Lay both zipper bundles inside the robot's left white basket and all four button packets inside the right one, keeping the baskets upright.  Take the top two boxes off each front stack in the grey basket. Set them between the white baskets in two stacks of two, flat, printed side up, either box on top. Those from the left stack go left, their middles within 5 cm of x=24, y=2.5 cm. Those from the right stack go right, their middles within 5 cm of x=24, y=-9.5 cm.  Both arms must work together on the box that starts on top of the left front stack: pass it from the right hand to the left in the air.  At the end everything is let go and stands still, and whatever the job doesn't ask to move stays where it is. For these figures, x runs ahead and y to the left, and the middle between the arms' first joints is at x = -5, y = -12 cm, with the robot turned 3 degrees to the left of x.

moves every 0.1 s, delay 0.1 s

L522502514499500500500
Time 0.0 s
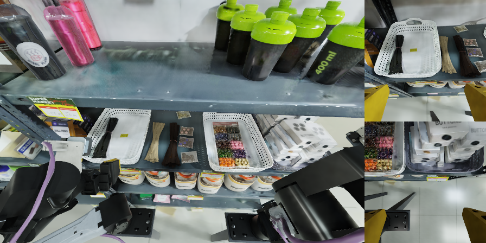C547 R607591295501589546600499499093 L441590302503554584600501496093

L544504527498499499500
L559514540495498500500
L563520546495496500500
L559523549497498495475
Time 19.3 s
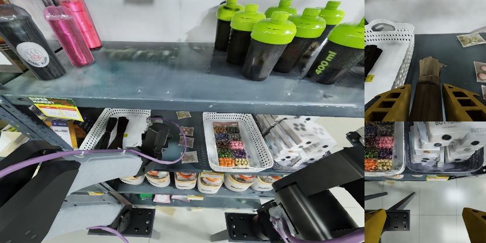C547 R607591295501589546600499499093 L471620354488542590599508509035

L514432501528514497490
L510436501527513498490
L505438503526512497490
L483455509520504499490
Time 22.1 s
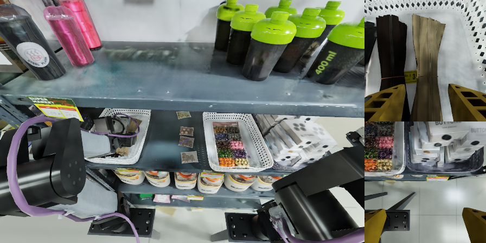C547 R607591295501589546600499499093 L434638359502570572600503495050

L503487496504502499500
L502480494507501501500
L502474493509500502500
L502482493507500502500
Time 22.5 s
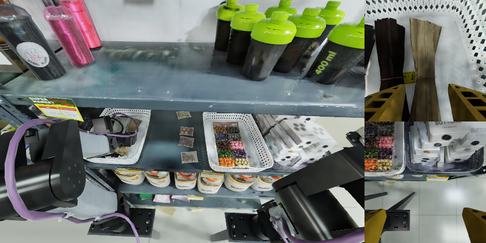C547 R607591295501589546600499499093 L434635359503567574600503493050

L502493493
L502501493
L502502493
L502502493
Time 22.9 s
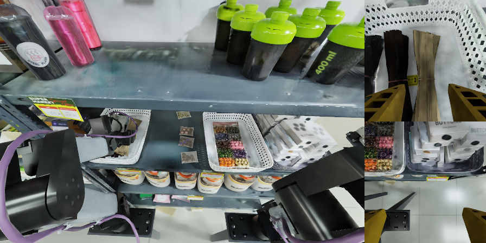C547 R607591295501589546600499499093 L434631359503564577600504493050

L501500495
L500498498
L500497500
hold
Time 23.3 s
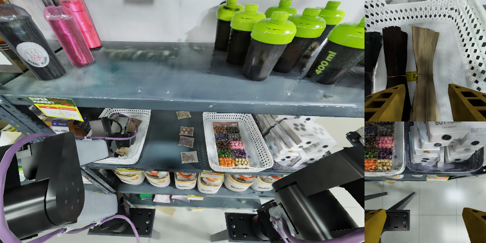C547 R607591295501589546600499499093 L435632357503564577600504493050

hold
hold
hold
L509487499499505498500
L518474497498509496500
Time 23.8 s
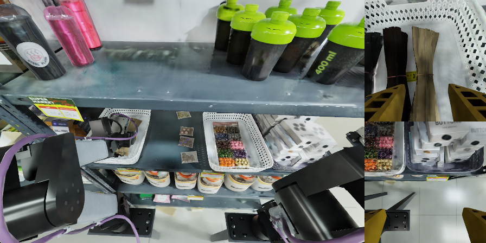C547 R607591295501589546600499499093 L435632357503564577600504493050

L537462499500517498500
L552455505503524502500
L567470500500530504500
L571486493497532505500
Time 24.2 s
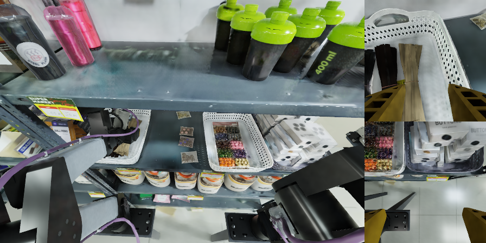C547 R607591295501589546600499499093 L445621356515562577597505477050

L568500487494532506531
L566503485494532507530
L565503484495532507516
L564504483496532507500
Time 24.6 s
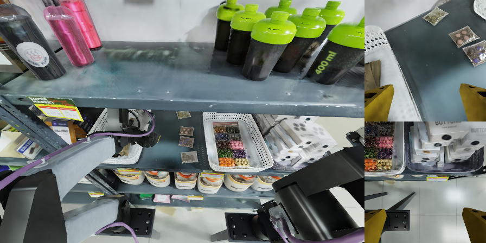C547 R607591295501589546600499499093 L467621352536566565583508445080

L562508480496532507500
L561512478495531508500
L560513477496532508500
L559513477497532508500
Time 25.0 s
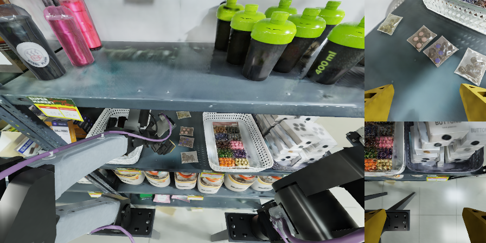C547 R607591295501589546600499499093 L487624344551572548559511420081

L555516477497530508500
L553519477496528508500
L542523482494521507500
L531525487493515507500
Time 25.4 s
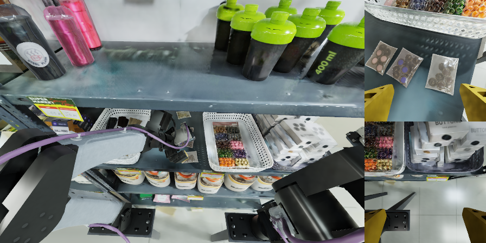C547 R607591295501589546600499499093 L504629335557577528530512405081

L517517494494508505500
L511507499497505503500
L508500502499503501500
L507500501
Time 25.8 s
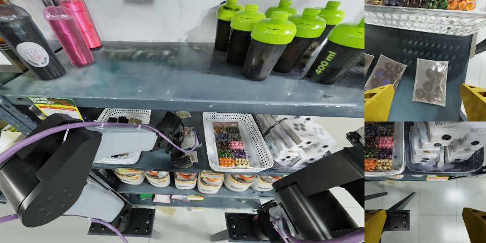C547 R607591295501589546600499499093 L508635333556581519521509403081

L506501500
L506501500
L505501500
L503502499
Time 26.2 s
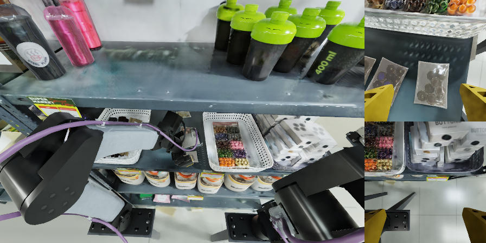C547 R607591295501589546600499499093 L509634334556581519520509402081

L501502498
L500501498
hold
hold
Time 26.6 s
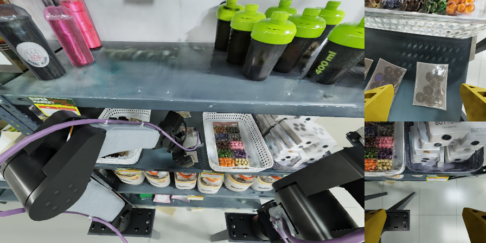C547 R607591295501589546600499499093 L509635333555581517519508402081

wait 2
L503502499
L504505498499499500500
L504511498497499502500
L502516500496498503500
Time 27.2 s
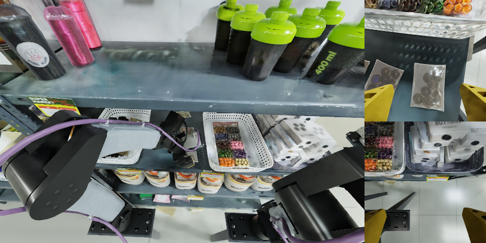C547 R607591295501589546600499499093 L510636332555582516518507402081

L500520503495498503500
L500521504495497504500
L500520505495497503500
L500517505496497503500
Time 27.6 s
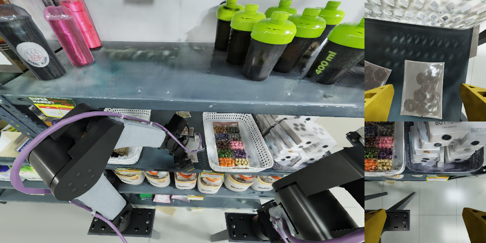C547 R607591295501589546600499499093 L510642331551585509517500401081

L501510505498497501500
L500500500500500500500
L500500500
L498500498
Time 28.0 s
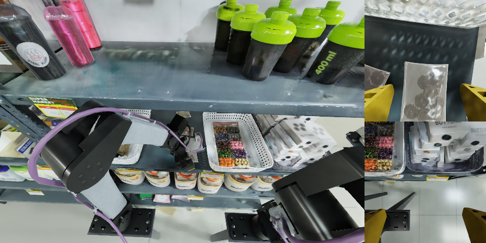C547 R607591295501589546600499499093 L511644332551586508517499401081

L498500498
L497501499500498500500
L496502500500496500500
L496505500499496501500
L496508500498497501500
L496508500498497501494
L496508500498497501494
L496508499498497501488
L495508498498497502488
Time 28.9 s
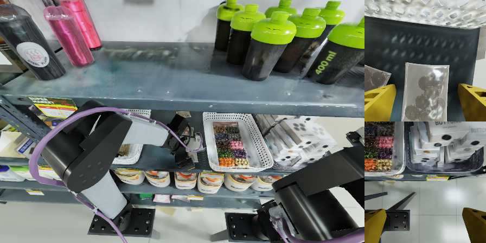C547 R607591295501589546600499499093 L511644332551586509517500401073

L495507497497497502488
L494507496497497502488
L494507496497498502488
L494507494497499503488
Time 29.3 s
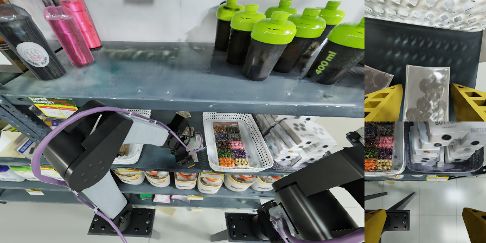C547 R607591295501589546600499499093 L512644333552585510518500402056

L494507494497499503488
L495507494497499503488
L495507494498499502494
L495507494498500502494
